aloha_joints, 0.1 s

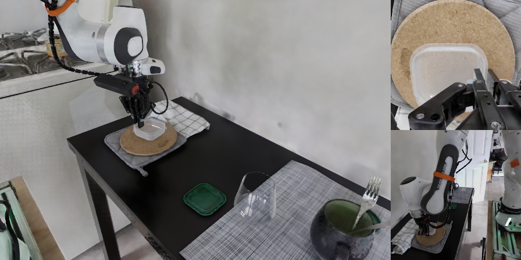R joints 22 22 6 -132 -6 153 15, 457 249 58, -2 -1 -100, -28 96 0, 8. Camera 98 -432 507, 56 63 -53, 75 -66 1
[0.376, 0.383, 0.107, -2.304, -0.099, 2.667, 0.270, 0.10]

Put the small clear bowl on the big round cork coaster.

[0.370, 0.375, 0.111, -2.325, -0.094, 2.699, 0.264, 0.40]
